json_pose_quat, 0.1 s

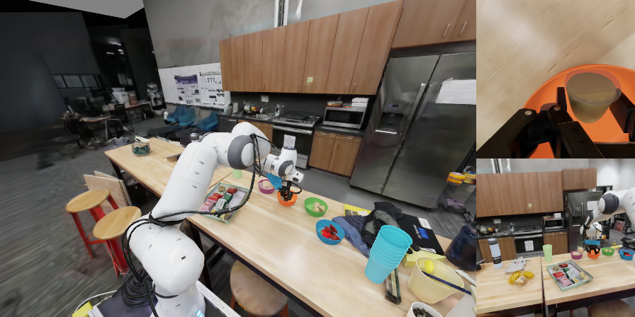R 670 -133 18, -2 1 -100, 73 68 -1, 46. Camera -127 -335 701, 75 49 -44, 52 -85 -5
{"arm": {"position": [0.670, -0.133, 0.018], "rotation": [0.010, -0.399, -0.917, 0.001], "gripper": 0.046}}

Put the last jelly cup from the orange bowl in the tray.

{"arm": {"position": [0.673, -0.133, 0.013], "rotation": [0.003, -0.407, -0.914, 0.001], "gripper": 0.006}}
